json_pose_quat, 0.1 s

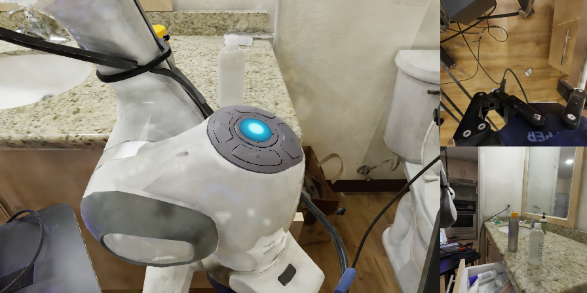R 451 -192 -88, 1 7 -100, 54 84 6, 88. Camera 330 -342 386, 42 63 -65, 84 -55 0
{"arm": {"position": [0.451, -0.192, -0.088], "rotation": [0.003, -0.280, -0.960, -0.035], "gripper": 0.088}}

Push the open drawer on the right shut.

{"arm": {"position": [0.472, -0.170, -0.106], "rotation": [-0.010, -0.279, -0.959, -0.044]}}
